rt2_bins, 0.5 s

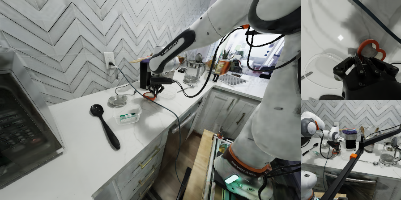R 554 -142 29, 0 0 -100, 75 66 0, 12. Camera 212 434 409, 47 -71 -53, -81 -58 6

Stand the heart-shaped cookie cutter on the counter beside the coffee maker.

0 128 128 129 129 127 129 156
